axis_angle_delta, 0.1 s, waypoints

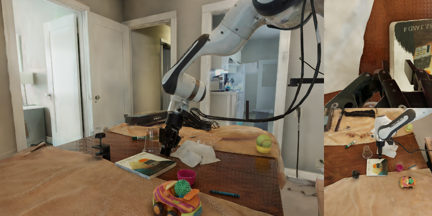R 635 -55 34, 2 47 -88, 8 88 47, 30. Camera 203 552 315, 59 -80 -12, -80 -59 -1

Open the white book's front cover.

position: 0.7 0.7 0.8; rotation: 0.83 -0.36 0.43 2.8; gripper: 3.0
